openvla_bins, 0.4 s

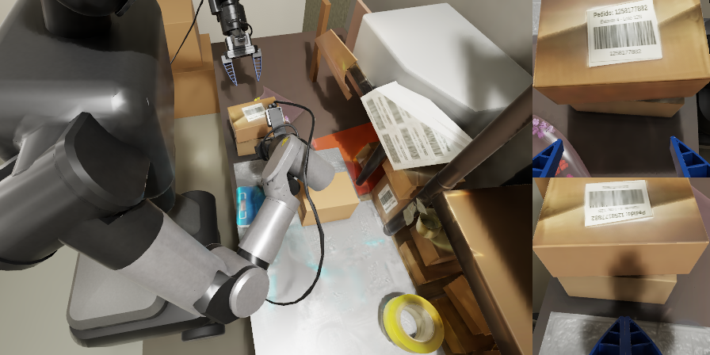R 11 -111 811, -23 -31 92, 96 -25 15, 0. L -69 -342 936, 21 94 28, -96 26 -14, 74. Camera 807, 0 -52 -85

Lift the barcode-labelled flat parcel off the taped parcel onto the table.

127 126 129 128 126 128 0 127 127 130 128 127 127 182
